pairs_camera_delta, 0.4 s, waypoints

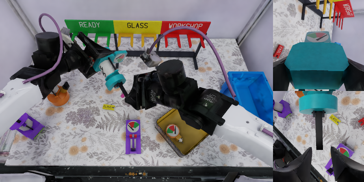R -15 18 534, -70 -19 69, 71 -22 67, 34. L -119 -118 601, 56 -43 71, 49 -51 -70, 82. Camera 708, 1 -50 -87

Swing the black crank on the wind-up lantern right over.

R: position x=-1 y=-6 z=-6 rotation rx=+3.6 ry=-1.6 rz=+3.0 grip=+1 | L: position x=-2 y=+2 z=+2 rotation rx=-2.8 ry=+1.0 rz=-3.1 grip=-41
